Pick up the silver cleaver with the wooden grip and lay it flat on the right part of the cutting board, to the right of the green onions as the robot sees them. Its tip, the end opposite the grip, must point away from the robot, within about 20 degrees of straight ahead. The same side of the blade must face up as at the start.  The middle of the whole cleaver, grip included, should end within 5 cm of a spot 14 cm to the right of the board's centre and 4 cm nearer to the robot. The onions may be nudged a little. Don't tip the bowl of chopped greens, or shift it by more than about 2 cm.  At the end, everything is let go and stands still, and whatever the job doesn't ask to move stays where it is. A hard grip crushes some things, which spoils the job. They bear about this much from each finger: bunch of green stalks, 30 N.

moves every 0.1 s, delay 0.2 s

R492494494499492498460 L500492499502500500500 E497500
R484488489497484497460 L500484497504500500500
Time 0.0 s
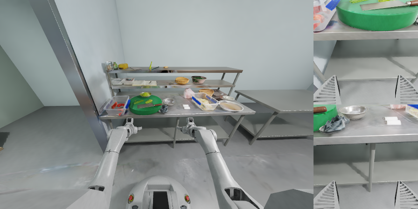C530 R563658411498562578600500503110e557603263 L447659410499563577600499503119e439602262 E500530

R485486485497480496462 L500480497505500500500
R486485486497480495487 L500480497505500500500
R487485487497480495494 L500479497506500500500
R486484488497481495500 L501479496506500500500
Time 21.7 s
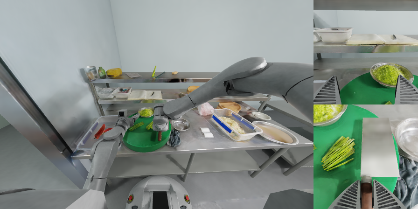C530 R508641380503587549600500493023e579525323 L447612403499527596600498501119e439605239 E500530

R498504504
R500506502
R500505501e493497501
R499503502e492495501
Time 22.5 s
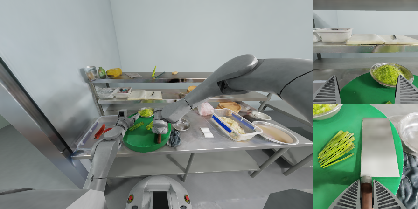C530 R507644380503587550600500494023e575523324 L447612403499527596600498501119e439605239 E500530

R500499502
hold
hold
R500501501500500500540
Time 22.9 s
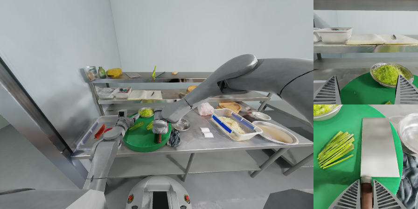C530 R507644381503586550600500493023e575523324 L447612403499527596600498501119e439605239 E500530

R500502500500500500540
R500502500500500499534
R500502498500500499508
R501496495
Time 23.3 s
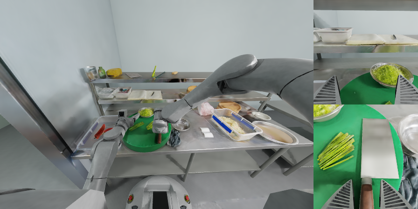C530 R507644381503586551600500493060e574523324 L447612403499527596600498501119e439605239 E500530

R501491492
R499474484
R499460476
R499452473
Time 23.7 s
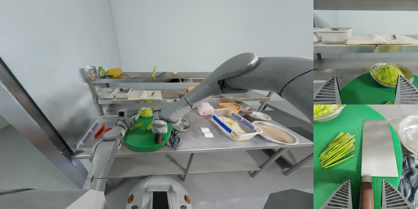C530 R506637376504586551600499494061e575517323 L447612403499527596600498501119e439605239 E500530

R500450473
R500469484
R501489496
R502500498
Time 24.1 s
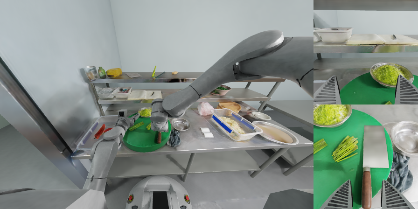C530 R506623369503586551600500494061e577510322 L447612403499527596600498501119e439605239 E500530

R502500498
R502500498
R502500498
R501501498
hold
